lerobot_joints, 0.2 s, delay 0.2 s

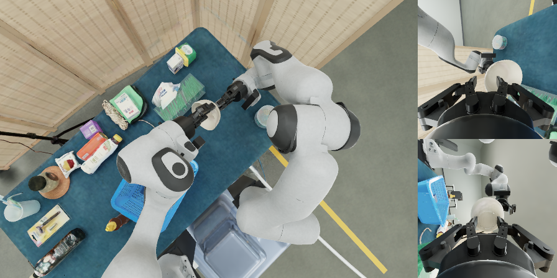R joints -48 44 7 -106 58 49 76, 425 -346 260, -8 90 43, 4 -42 90, 49. L joints -7 6 -44 -120 -68 155 137, 415 -294 346, 7 -79 -61, -5 60 -80, 50. Camera 288 -201 1016, 8 -6 -99, -62 -79 0
{"right_j1.pos": -48.3, "right_j2.pos": 44.0, "right_j3.pos": 7.4, "right_j4.pos": -106.5, "right_j5.pos": 57.9, "right_j6.pos": 49.1, "right_j7.pos": 76.4, "right_grip.pos": 58, "left_j1.pos": -6.5, "left_j2.pos": 6.2, "left_j3.pos": -44.1, "left_j4.pos": -119.8, "left_j5.pos": -68.3, "left_j6.pos": 154.6, "left_j7.pos": 137.3, "left_grip.pos": 59}

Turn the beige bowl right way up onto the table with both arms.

{"right_j1.pos": -48.3, "right_j2.pos": 43.9, "right_j3.pos": 7.4, "right_j4.pos": -106.5, "right_j5.pos": 57.9, "right_j6.pos": 49.0, "right_j7.pos": 76.4, "right_grip.pos": 46, "left_j1.pos": -7.4, "left_j2.pos": 9.2, "left_j3.pos": -44.3, "left_j4.pos": -117.5, "left_j5.pos": -67.4, "left_j6.pos": 156.2, "left_j7.pos": 137.2, "left_grip.pos": 0}
